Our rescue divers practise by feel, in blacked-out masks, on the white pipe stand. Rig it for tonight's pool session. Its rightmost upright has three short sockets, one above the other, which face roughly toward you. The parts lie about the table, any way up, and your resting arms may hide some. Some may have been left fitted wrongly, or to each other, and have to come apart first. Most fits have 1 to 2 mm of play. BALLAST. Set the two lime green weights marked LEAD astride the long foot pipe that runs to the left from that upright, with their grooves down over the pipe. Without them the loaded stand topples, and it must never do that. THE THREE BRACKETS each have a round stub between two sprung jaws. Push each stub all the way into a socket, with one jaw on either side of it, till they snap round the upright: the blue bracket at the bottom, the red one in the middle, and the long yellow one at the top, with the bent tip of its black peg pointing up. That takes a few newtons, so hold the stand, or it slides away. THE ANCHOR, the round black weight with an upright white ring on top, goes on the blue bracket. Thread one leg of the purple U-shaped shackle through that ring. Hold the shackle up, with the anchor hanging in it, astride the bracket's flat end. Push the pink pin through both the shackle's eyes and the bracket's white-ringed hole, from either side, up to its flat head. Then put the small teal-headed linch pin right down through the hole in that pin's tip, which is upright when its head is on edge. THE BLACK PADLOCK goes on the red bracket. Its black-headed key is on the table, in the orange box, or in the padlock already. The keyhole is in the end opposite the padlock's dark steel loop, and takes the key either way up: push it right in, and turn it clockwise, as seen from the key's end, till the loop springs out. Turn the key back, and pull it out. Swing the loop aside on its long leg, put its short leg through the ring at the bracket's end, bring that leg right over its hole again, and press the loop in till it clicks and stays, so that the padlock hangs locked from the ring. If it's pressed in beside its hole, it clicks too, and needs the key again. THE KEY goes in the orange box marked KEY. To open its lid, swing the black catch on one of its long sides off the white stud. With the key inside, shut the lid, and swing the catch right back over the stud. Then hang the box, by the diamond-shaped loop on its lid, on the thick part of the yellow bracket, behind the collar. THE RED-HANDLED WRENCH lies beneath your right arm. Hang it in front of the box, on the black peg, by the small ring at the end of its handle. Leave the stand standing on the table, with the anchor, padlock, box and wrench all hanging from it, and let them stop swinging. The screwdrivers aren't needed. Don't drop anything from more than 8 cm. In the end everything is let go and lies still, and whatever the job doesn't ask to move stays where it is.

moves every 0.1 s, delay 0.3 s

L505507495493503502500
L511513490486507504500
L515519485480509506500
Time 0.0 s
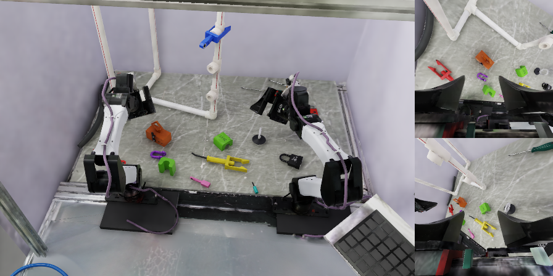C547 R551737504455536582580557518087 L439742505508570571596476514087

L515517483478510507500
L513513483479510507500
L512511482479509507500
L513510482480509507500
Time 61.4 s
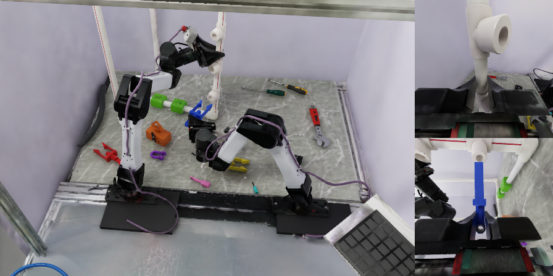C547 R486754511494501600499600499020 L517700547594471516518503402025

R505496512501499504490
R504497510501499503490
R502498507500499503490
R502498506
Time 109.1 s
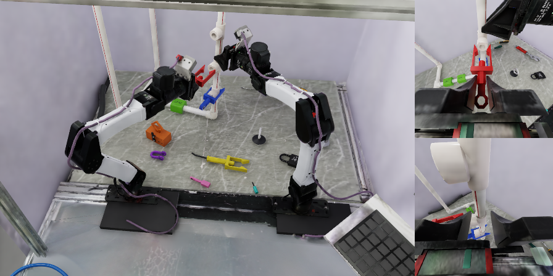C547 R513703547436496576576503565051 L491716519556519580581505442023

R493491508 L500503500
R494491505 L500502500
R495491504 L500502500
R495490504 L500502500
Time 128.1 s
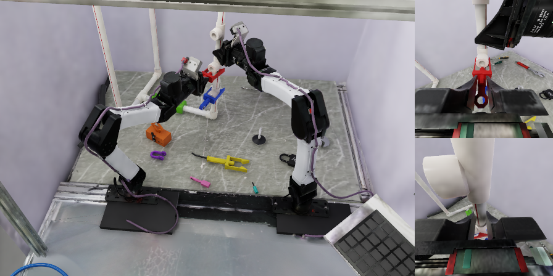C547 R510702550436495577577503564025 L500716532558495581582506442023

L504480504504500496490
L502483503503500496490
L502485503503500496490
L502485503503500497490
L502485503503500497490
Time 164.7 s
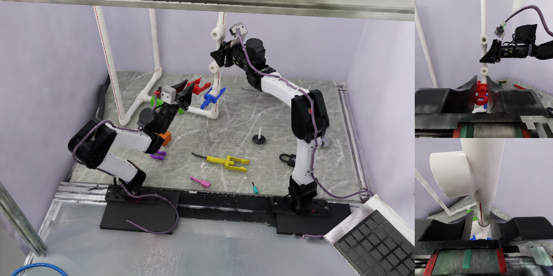C547 R509702550435496576576504565041 L486706511549445568583506445023

R505498504
R505498504
R505498504
R505498504
R504498504
R504498503
R504498503
R504498503
R503498502
R501498501
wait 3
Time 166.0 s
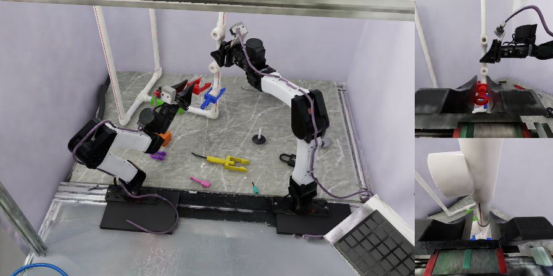C547 R510702550436496576576504564041 L487706511549445568583506445023

hold
hold
hold
hold
hold
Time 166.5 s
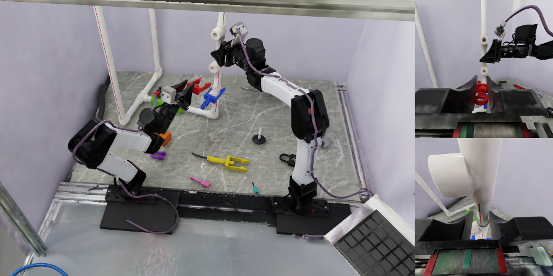C547 R510702550436495577577503564041 L486706511549445568583506445023

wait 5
R503500502
R505500503
R505500503
R504500502
R502500501
hold
hold
R499500500500499500460
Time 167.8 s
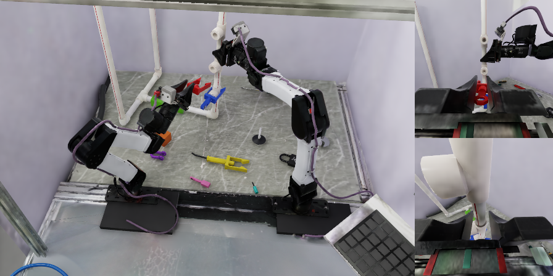C547 R511702551437495577577503563041 L486706511549445568583506445023

R499500500500499500460
R499500500500499500474
R500500500500499500477
R500500501500499500476
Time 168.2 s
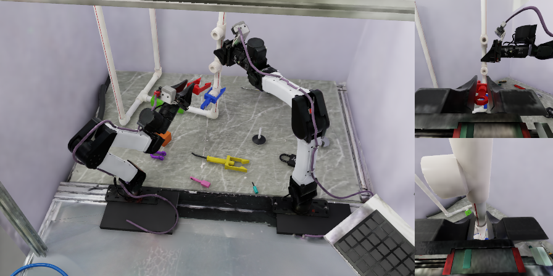C547 R511702551436495577577503564025 L486706511549445568583506445023

R500500500500500500476
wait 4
L500499500504500498490
L499498501507500496490
L499498501506500497490
L499499499504500499490
L497497497504500498490
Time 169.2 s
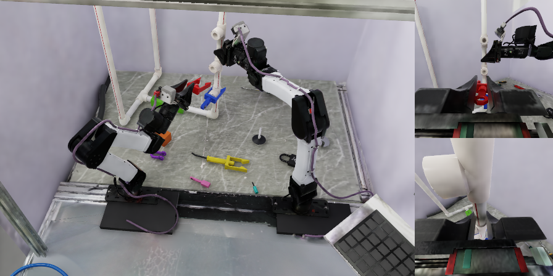C547 R511702551436495577577503564025 L487705511548443567583505445023

L497497497503500499490
L498500498
L498502499
L498502500
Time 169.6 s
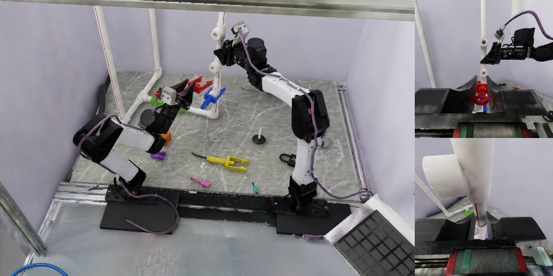C547 R511702551436495577577503564025 L487704511547441565583505445023

L498503500
L498503500
L498503500
L498500500
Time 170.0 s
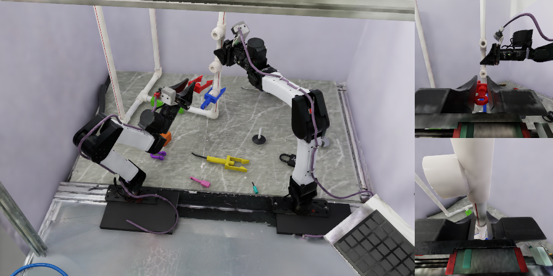C547 R511702551436495577577503564025 L487704510548440564583506444023

L497497499
L497495499
L498495498
L498495498
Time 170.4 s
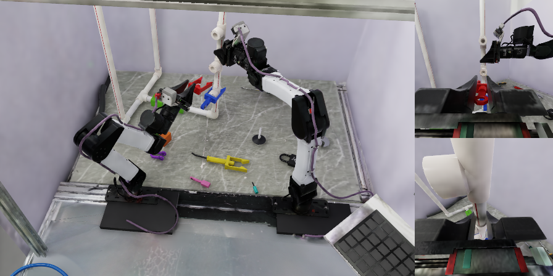C547 R511702551436495577577503564025 L487706511548442565583507444023

L498495498
L500492501
L500492501
L500493501
L500493500
L500493500
L500492500502500498490
L500492500502500498490
L500492500502500498490
L499491499503500498490
L499490499503500498490
L499490499503500498490
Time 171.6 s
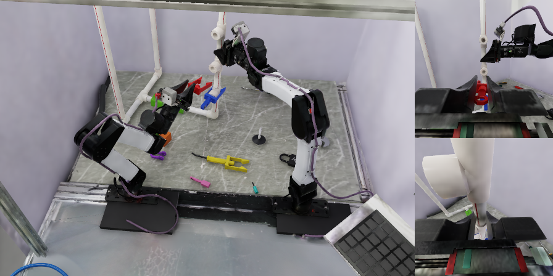C547 R511702551436495577577503564025 L487707512549442566583507445023

L498492499503500498490
L498495498
L498496498
L498496498
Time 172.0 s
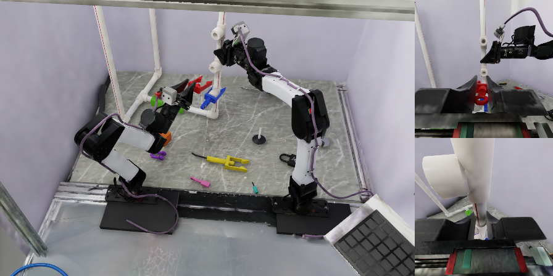C547 R511702551436495577577503564025 L487705512548441565583507445023

L498496498
L498496498
L498496498
L498496498
L498496498
L498496498
L498496498
R500500500500500500532 L498496498
R500500500500500500532 L498495497
R500500500500500500530 L498495497
L498495497
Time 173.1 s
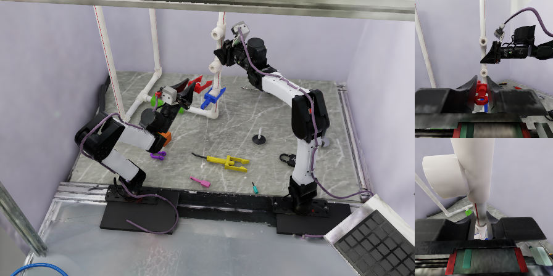C547 R511702551436495577577503564026 L488705512549441565583507445023

L498495498
L498495497
L498496498
L498495497
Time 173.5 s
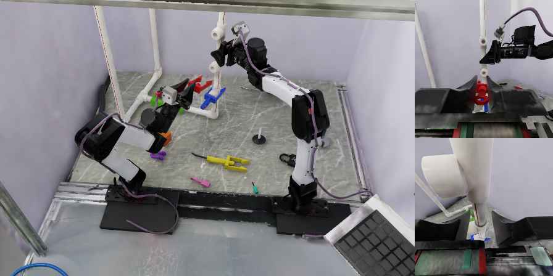C547 R511702551436495577577503564056 L488705512549441565583508445023

L498495497
L498495498
L498495498
L498495498
L498495498
L498495498
L498495498
L498495498
L498495498
L498495498
L498495498
L498495497
R510501489 L498495498
R519502478 L498495498
R525503470 L498495498
R524500464497498505500 L498495498
R518496463494496511500 L498495498
R507502466489493516500 L498495498
R499509471484492519500 L498495498
R494512475482491521500 L498495498
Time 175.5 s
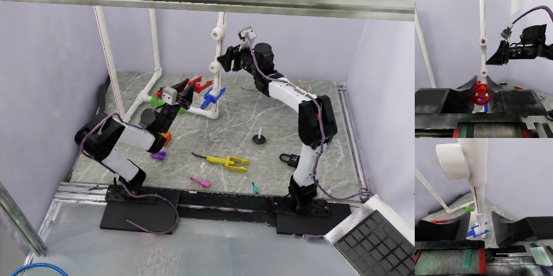C547 R518702542437495577577507564056 L488705512549441565583508445023

R493513476481491521500 L498495498
R493511474481491522500 L498495497
R493506472482491523500 L498495497
R493503472482491523500 L498495498
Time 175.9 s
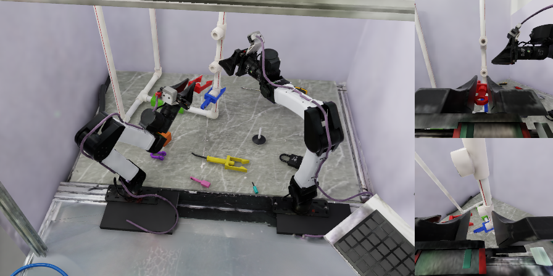C547 R518705535433494574569530566056 L488705512549441565583508445023

R493503472482491523500 L497495498
R493503473482491523500 L497495498
R494505473482491523500 L498495497
R493505472482491523500 L498495497
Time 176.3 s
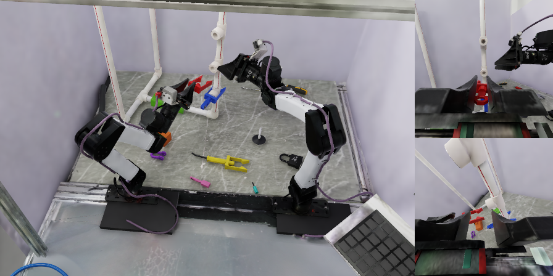C547 R516707529430492571556554562056 L488705512549441565583508445023

R492504472483491523500 L498495497
R491503471483491523500 L497495498
R490502470483491524500 L497495498
R491502470483491524500 L498495498
